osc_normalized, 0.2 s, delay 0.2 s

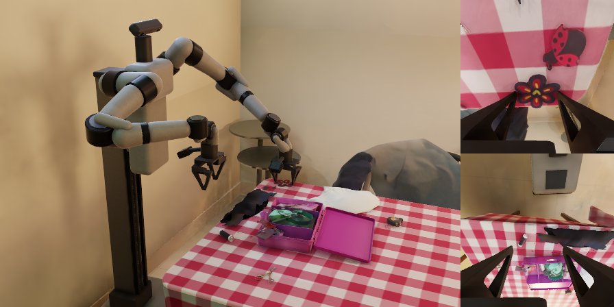R 310 -192 161, 0 -1 -100, 4 100 -1, 89. L 462 240 12, 0 1 -100, -99 15 0, 74. Camera 906 -1659 837, -32 88 -34, 94 34 0

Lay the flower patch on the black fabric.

[0.000, 0.000, 0.000, 0.000, 0.000, 0.000, -0.98, 0.000, -0.008, 0.088, 0.000, 0.000, 0.000, -0.53]
